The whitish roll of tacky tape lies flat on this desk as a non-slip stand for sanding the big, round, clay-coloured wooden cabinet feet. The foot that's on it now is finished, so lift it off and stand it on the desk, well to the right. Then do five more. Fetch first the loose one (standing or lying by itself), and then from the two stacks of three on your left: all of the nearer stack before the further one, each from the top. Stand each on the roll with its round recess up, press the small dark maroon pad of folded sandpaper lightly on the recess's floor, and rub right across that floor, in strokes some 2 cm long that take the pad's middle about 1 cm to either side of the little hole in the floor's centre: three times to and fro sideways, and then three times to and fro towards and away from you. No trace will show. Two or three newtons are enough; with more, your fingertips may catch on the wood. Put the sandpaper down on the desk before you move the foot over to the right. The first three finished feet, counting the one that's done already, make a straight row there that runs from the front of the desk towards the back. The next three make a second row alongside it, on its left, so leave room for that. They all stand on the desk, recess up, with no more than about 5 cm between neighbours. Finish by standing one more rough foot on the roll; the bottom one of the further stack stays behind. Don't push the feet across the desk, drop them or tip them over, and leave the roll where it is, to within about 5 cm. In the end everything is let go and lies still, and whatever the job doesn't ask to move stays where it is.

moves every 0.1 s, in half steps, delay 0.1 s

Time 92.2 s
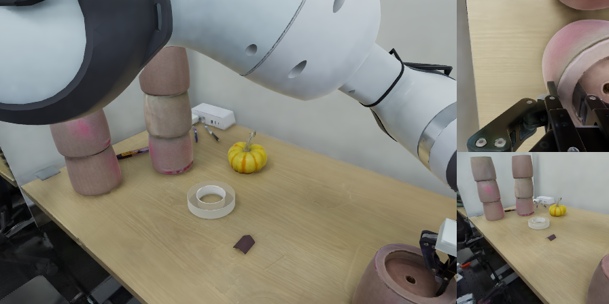C532 R585610320498600499419499559021e471509309

R507504507
R507504507
R507502507
R505504505
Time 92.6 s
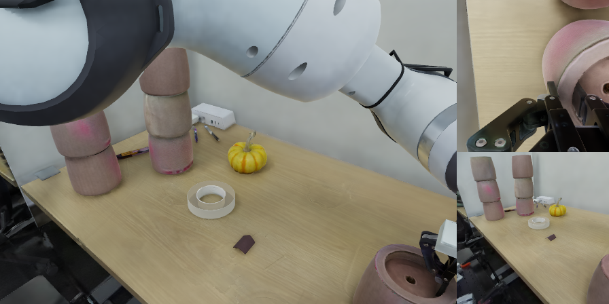C532 R585610320499600499419500559021e471509309

R504504503
R502504502
hold
hold
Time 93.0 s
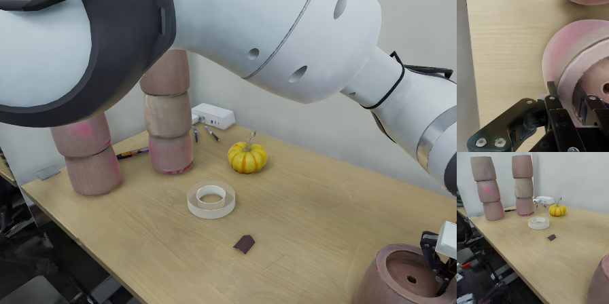C532 R586611321500600500419500559021e471509309

hold
hold
R498498500500500500534
R498498500500500500534
R498498500500500500534
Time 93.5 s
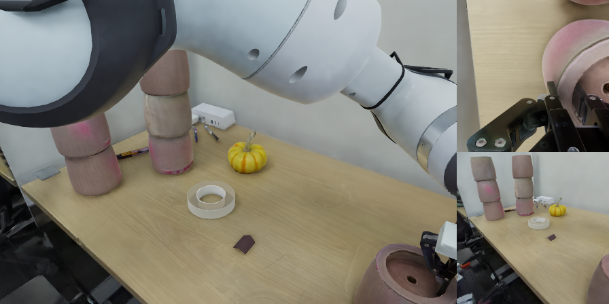C532 R586611321500600500419500559025e471509309

R496502499500500500525
R493488496500500502512
R491474496
R484450501
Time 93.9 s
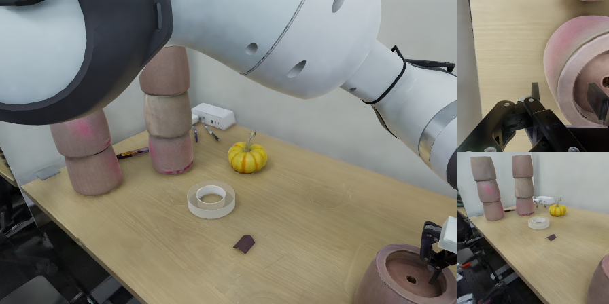C532 R587608321501600501419501559054e471509309

R475428503
R455426513
R436432522495502505500
R419450529495502505500
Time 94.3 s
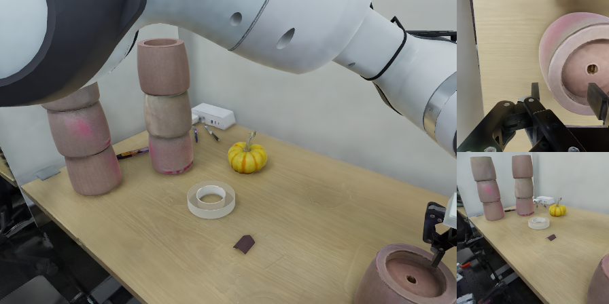C532 R585598324502600503419500558054e467505308

R404466530493504505500
R397476526491506504522
R396480522489506504522
R396480520489506502522
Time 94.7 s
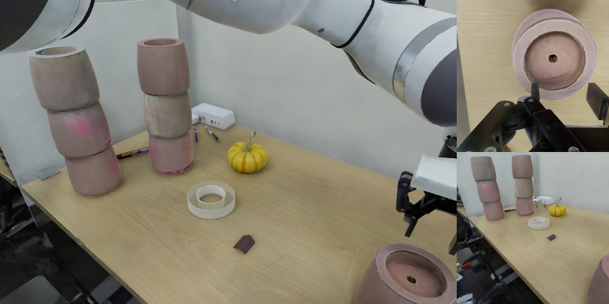C532 R575591332500600504418498557060e459498308

R400480521490506500509
R402480521490506500500
R404480522490506498500
R407480524490504498500
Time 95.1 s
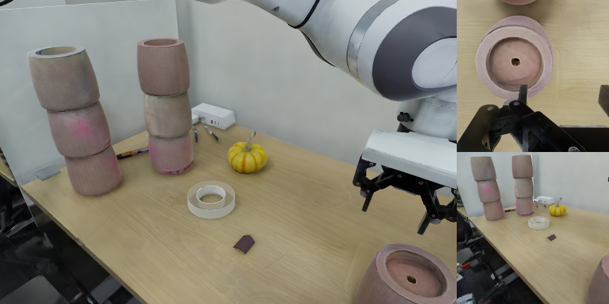C532 R562587338499600504418497558076e449492306

R407480524493504496500
R409480527493504496500
R409480525491506496500
R411480525491506496500
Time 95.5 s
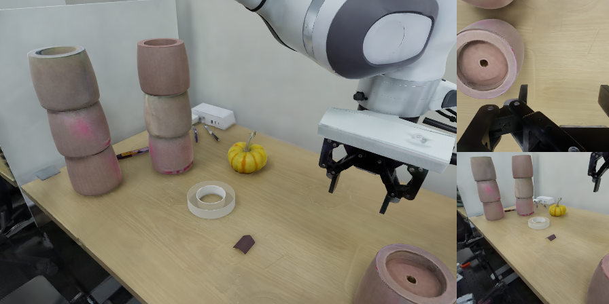C532 R550583345498600504418496557076e440488304

R411478525491506496500
R411478525491504496500
R412478523491504496500
R412478521491506496500
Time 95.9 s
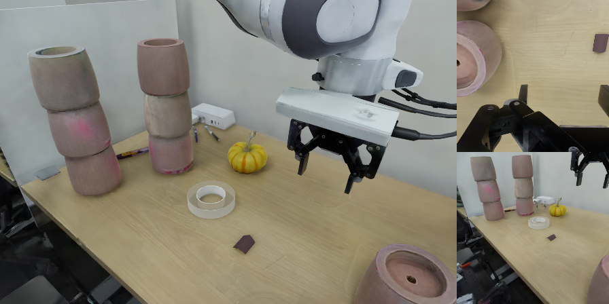C532 R538579352498600504418496557076e432485300

R410476521491506496500
R411476519489506496500
R411476519488506498500
R411476519488506498500
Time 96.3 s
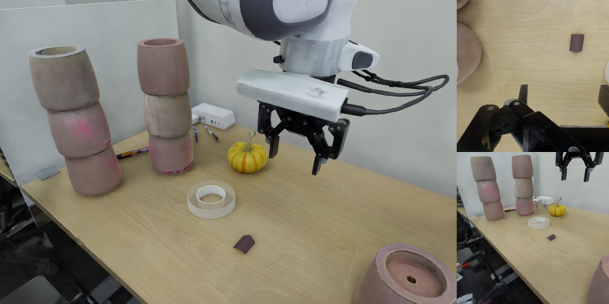C532 R526575360498600505418496557076e425483296

R415476520489506496500
R417476518489506496500
R417476518489506496500
R417476518489506496500
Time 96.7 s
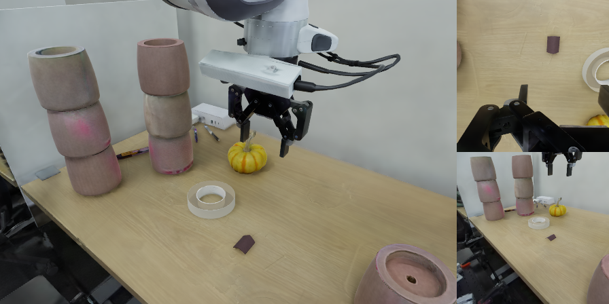C532 R514571366498600505418495557076e419482294

R419474519489506494500
R421476519489506494500
R421476519491506494500
R421476519491506494500
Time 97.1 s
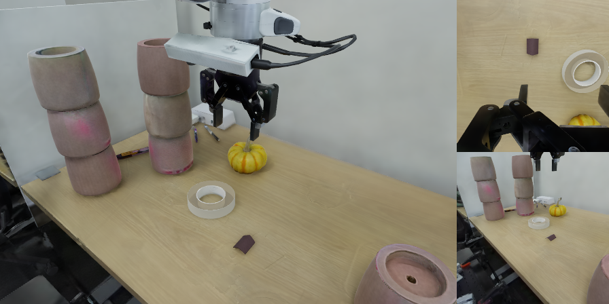C532 R502566373497600504418496557076e414482291

R423476519491506494500
R422476521491506496500
R422476523493508496500
R422476525493508496500
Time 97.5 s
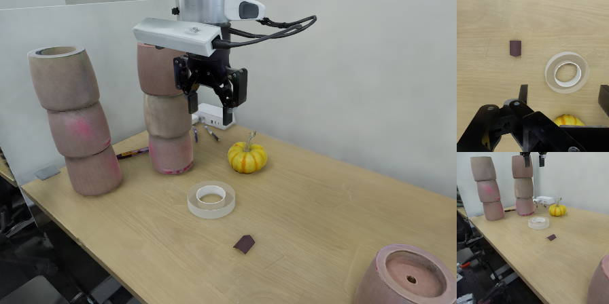C532 R488562380498600503418497556076e410482288

R421474527495508497500
R421472529495508497500
R420470531495508497500
R420468535496508499500
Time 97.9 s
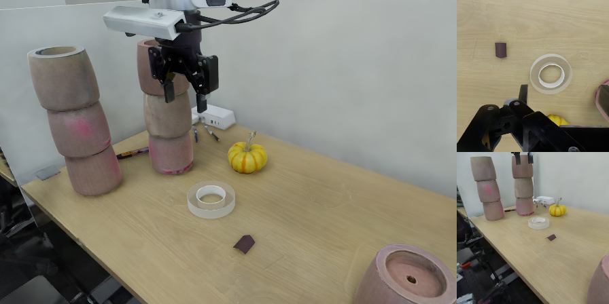C532 R477558385500600502417499556076e407482286

R421468537496508499500
R423468538496508499500
R423468538496508499500
R423468540496510501500
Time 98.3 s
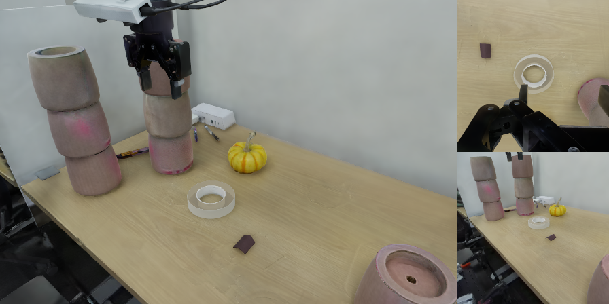C532 R464554392500600502417499556076e405482286

R423468540496510501500
R425468540496510499500
R426468542496508499500
R426470544496508499500
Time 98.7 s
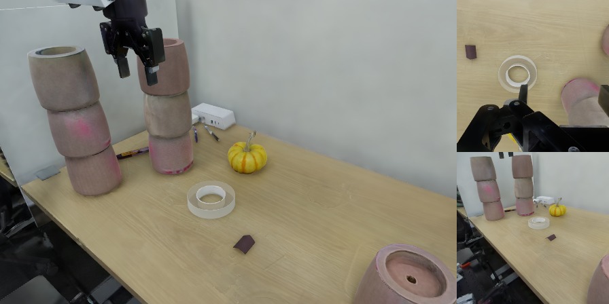C532 R453550397500600502417499556076e404483286

R426472546496508501500
R427474551496508501500
R428474553493508503500
R429476557493510503500
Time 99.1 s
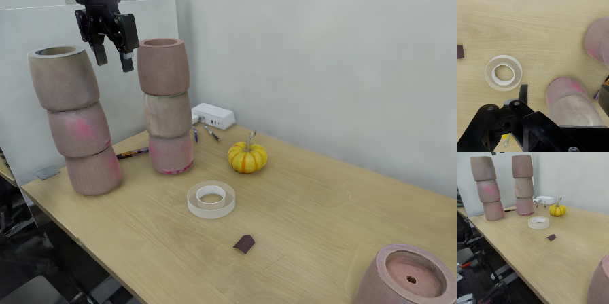C532 R440545403501600503417499556076e403483287

R429476559493510503500
R429478561493508503500
R429478561493508503500
R429478559493508503500
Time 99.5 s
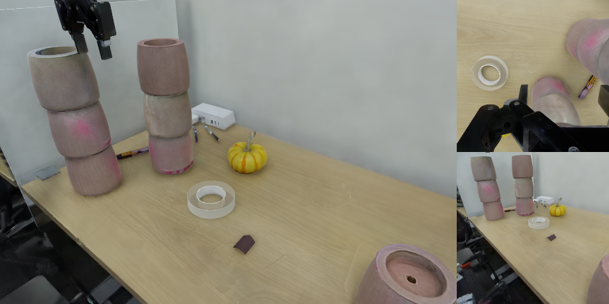C532 R427540410501600503417499556076e404482291

R429480559494508501500
R433488558494508501500
R442496554494510499500
R458502549494510499500
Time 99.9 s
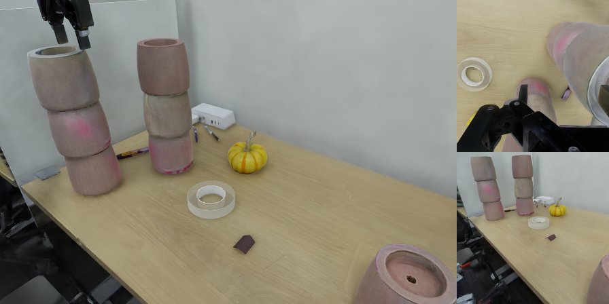C532 R415537417499600503417497556076e406483296

R478518536495508497500
R496528528495508495500
R508532522495508495500
R512532521495508493500
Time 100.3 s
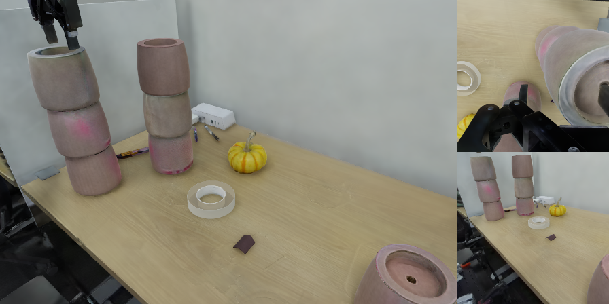C532 R408539420497600501417496556076e407483300

R513530519498508491500
R513532519498508491500
R515532517500510492500
R517534516500510490500
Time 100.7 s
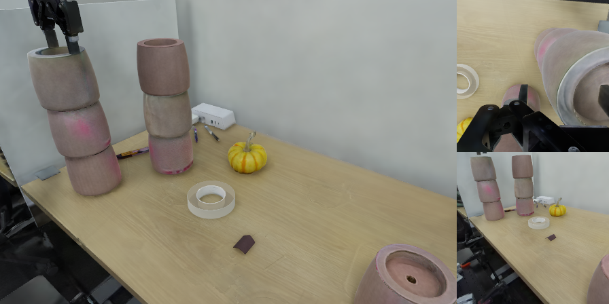C532 R407541421496600500417496556076e408483301

R518532514500508490500
R518526512500508490500
R518520512500508490500
R518514512500508490500
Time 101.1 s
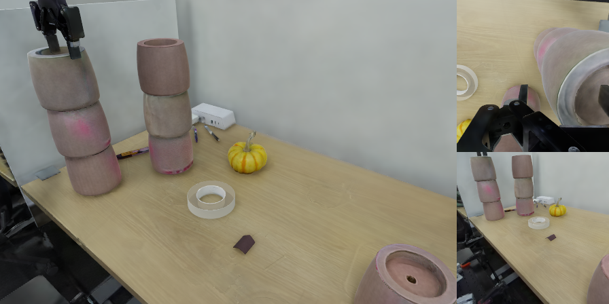C532 R407544421496600500418496556076e408483301

R518512512500508490500
R518512512500508490500
R514512511500506492500
R509510508
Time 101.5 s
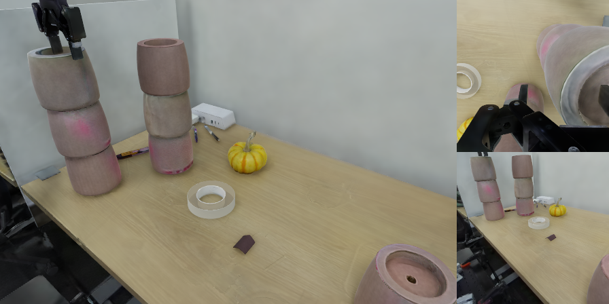C532 R409544422499600501419499558076e408483302

R505506507
R504502503
hold
R500496500
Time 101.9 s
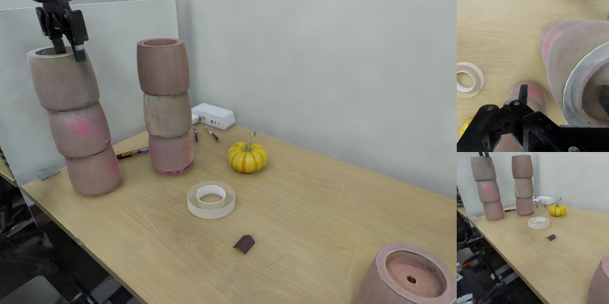C532 R409546423500600500419500559076e408483303

R500494500
R500494500
R500494500
R500496500
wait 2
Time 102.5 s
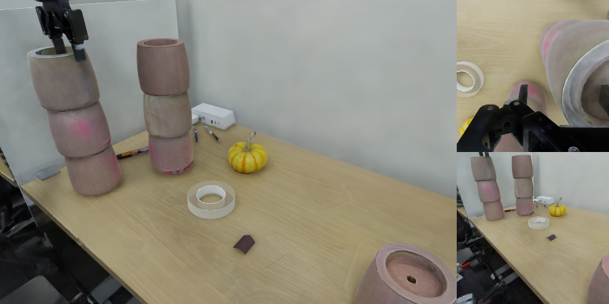C532 R409546423500600500419500559076e408483303

hold
R498500500500498502488
R496500501500494502488
R493500503500492502476
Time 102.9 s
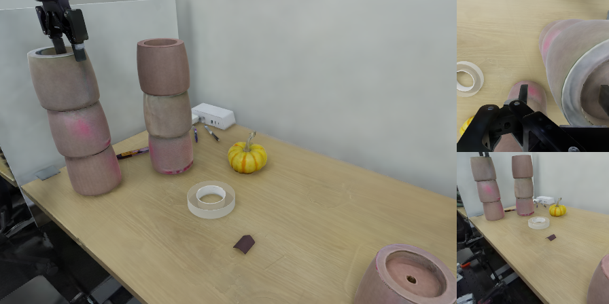C532 R409545423500600500419500559070e408483303

R489500504498488502487
R491500504498488502460
R493502505498490502460
R497502504498492502460
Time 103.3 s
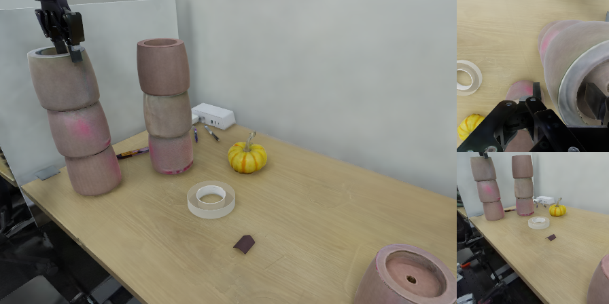C532 R408545423500600501418500558044e408483303

R500504502498492502464
R500504502498492502477
R500504502498494502477
R500504500498494502477
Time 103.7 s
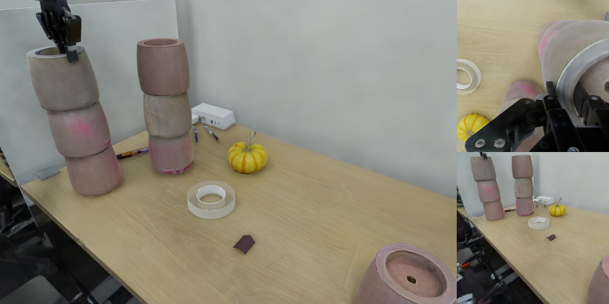C532 R408545424500600501418500557023e408483303

R500504500
R500494500
R500486500
R498470500
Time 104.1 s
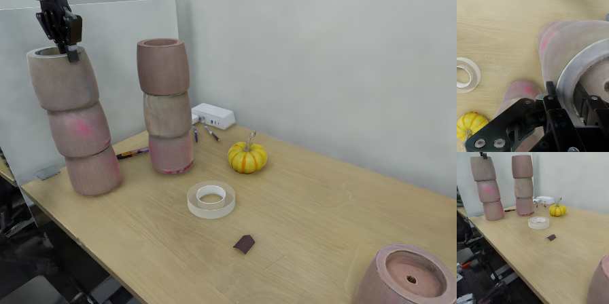C532 R408545424500600501417500555023e409483303

R498456500
R498458500
R498458502
R497462504
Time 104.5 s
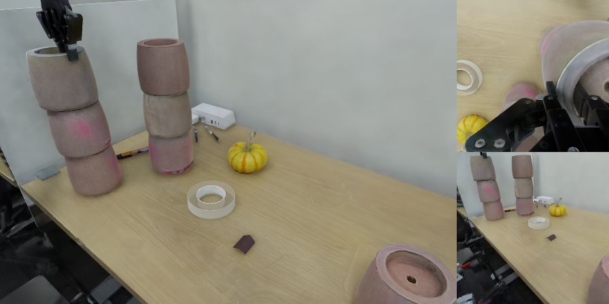C532 R408544423500600498416501555023e409483305

R497464504
R497464504506500499490
R497464504506500499490
R498468502
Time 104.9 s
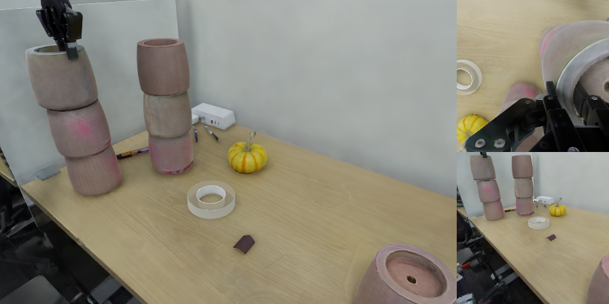C532 R408543424499600498416501555023e410484305

R500476500
R501488496
R503496495
R504502493
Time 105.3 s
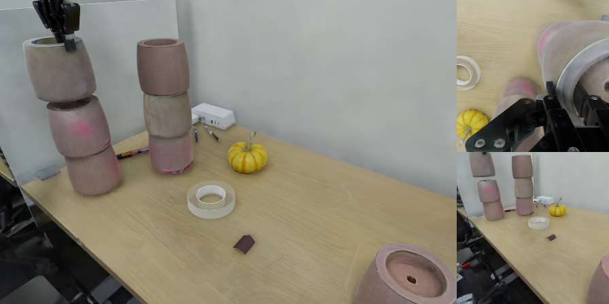C532 R408539425499600500416500554023e410484305

R502502492
R502502492
R499502494
R499504494
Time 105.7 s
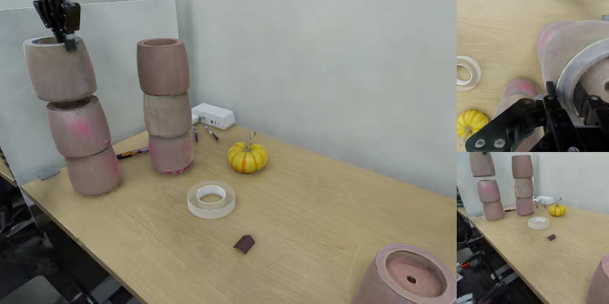C532 R408539424499600500416500555023e410484305

R499504494
R501504496
hold
hold
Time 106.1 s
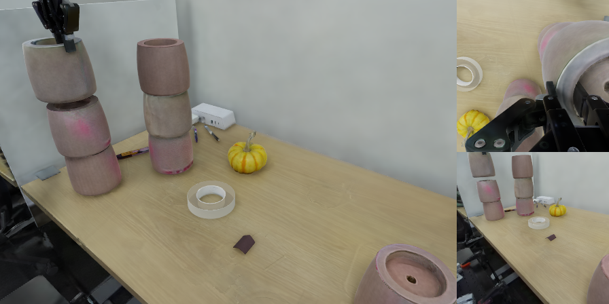C532 R408539423500600499416500555023e409483304

R499500504
R499500506
R499500506
R504482503
R508464500
R533458486
R554454472
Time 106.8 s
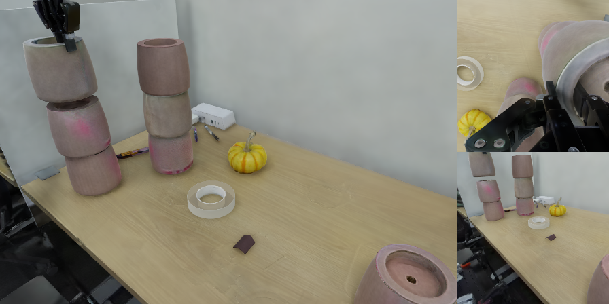C532 R409539423500600500417500555023e409483304

R572472457
R580488449497502504490
R578510444
R575524441497502505490
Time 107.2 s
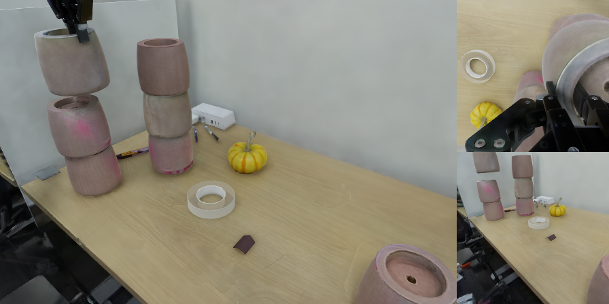C532 R418534420502600502417501555023e409483301

R571532443497500505490
R568534446
R567534452
R568534454
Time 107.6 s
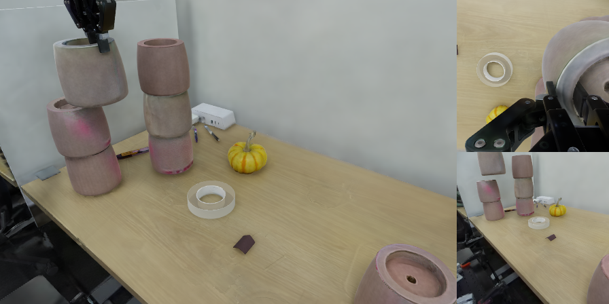C532 R433538411502600499417502556023e408482295

R569532459503502505490
R571532463503502505490
R572532467503502505490
R575532472
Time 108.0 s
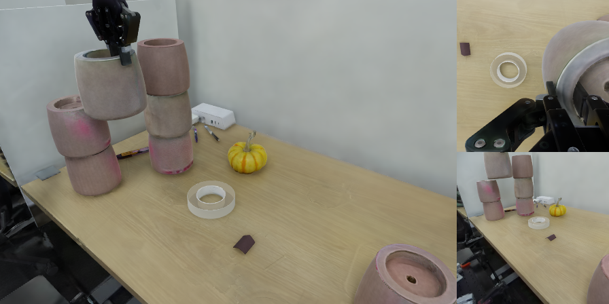C532 R445542405502600499418502557023e407482291

R578532479
R581530483
R581530492
R584532498
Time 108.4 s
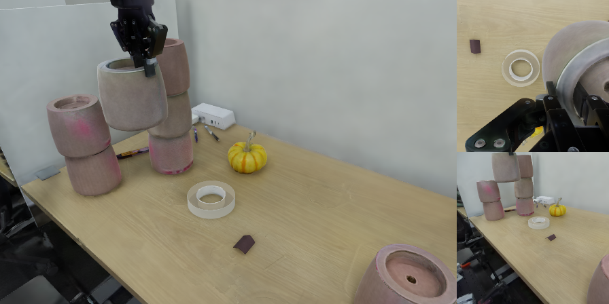C532 R458547400501600500418501557023e408482290

R587534505
R591536512
R597540517496500501490
R600540518
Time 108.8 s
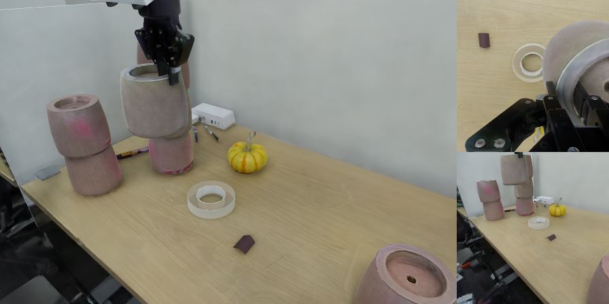C532 R469550398501600502418499558023e410482291

R600540520
R600540522
R595548523
R589558522
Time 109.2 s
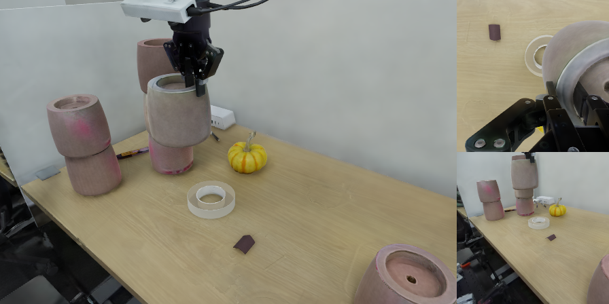C532 R483556398500600502419499558023e416482297

R578572520496500501490
R566582517
R550592516
R536598513
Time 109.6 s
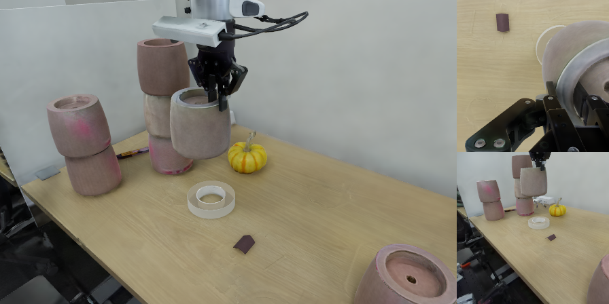C532 R494566399500600502419499559023e421483302

R520604510
R509606506494498501490
R504604503
R502602502
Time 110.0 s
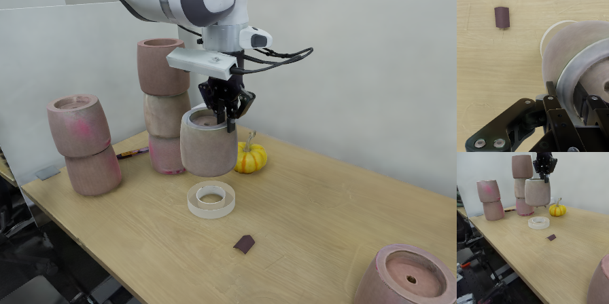C532 R497579401500600502420498560023e425485307

R502574502
R500568502
R500560502
R500548502
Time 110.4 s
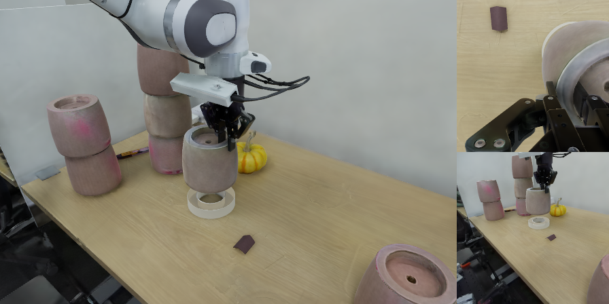C532 R498590400499600502420498560023e428486310

R498548502
R498546502
R497544504
R497538504
